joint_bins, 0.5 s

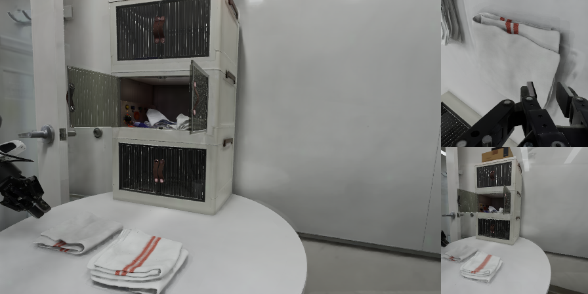R joints 30 48 4 -104 -57 126 76, 545 209 81, 24 -61 -76, 6 79 -61, 29. Camera 39 -379 351, 98 15 -11, 16 -99 4

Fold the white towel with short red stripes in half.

130 131 127 131 127 127 130 86
